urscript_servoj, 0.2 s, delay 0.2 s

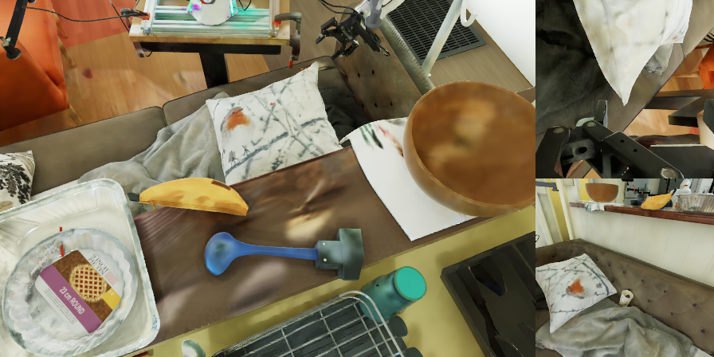R joints 60 49 24 -103 -37 98 -68, 129 405 273, 22 -71 -67, -16 -70 70, 87. Camera 1198 242 1370, -45 -2 -89, -2 100 -2
servoj([1.0410, 0.8629, 0.4245, -1.8052, -0.6400, 1.7133, -1.1884])
rq_move(1)

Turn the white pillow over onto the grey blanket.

servoj([1.0850, 0.9651, 0.4084, -1.6659, -0.6557, 1.6267, -1.2143])
